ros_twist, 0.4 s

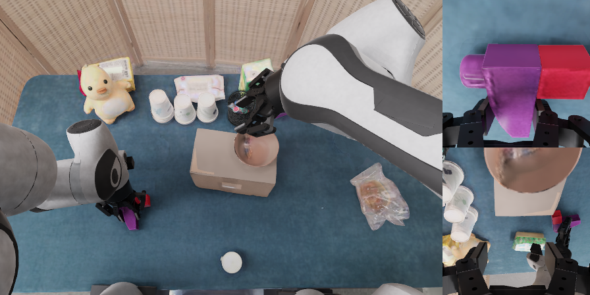R 431 -41 319, 0 56 -83, -100 4 3, 55. L 246 262 30, -45 -9 -89, 21 -98 0, 34. Camera 150 0 848, 36 0 -93, 4 -100 1

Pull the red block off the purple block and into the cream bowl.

right_twist: {linear: {x: 0.001, y: 0.001, z: 0.001}, angular: {x: 0.01, y: -0.01, z: 0.00}}
right_gripper: {position: 0.055}
left_twist: {linear: {x: 0.047, y: -0.064, z: 0.208}, angular: {x: 0.00, y: 0.02, z: 0.00}}
left_gripper: {position: 0.000}
